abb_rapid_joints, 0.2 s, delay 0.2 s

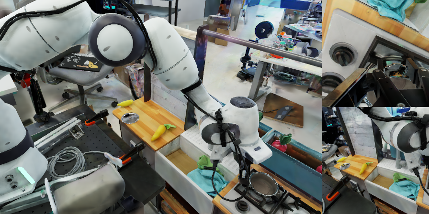R joints -20 67 -15 -82 17 160 22, 614 -409 59, 12 -20 -97, 87 49 1, 37. Camera 67 -587 743, 51 63 -59, 78 -63 0
MoveAbsJ [-19.6,67.2,-14.5,-81.7,16.5,159.8,21.8], vmax, fine, tool0;
g_MoveTo 36.8;

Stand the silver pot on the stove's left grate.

MoveAbsJ [-18.8,67.7,-15.4,-81.4,16.9,160.1,22.1], vmax, fine, tool0;
g_MoveTo 0.1;
